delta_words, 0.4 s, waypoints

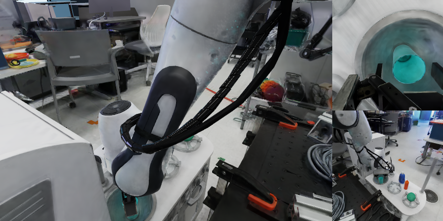R -113 555 372, 0 100 1, 27 1 -96, 76. Camera 558, 0 52 86, 100 0 0

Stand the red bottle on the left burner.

R right 27 up 126 away 73 ccw 3 open 1
